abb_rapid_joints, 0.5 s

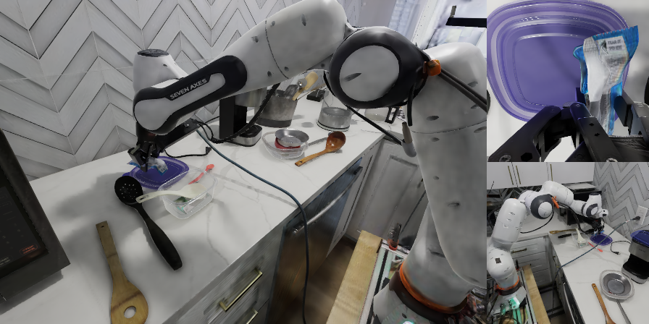R joints 7 31 4 -87 -5 134 4, 752 144 56, 24 4 -97, -16 99 0, 34. Camera 157 495 478, 48 -70 -53, -80 -59 5
MoveAbsJ [7.4,30.7,4.4,-87.3,-4.6,134.2,3.9], vmax, fine, tool0;
g_MoveTo 34.0;

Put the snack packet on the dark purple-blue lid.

MoveAbsJ [6.9,32.8,4.9,-87.6,-4.3,137.0,2.4], vmax, fine, tool0;
g_MoveTo 0.0;
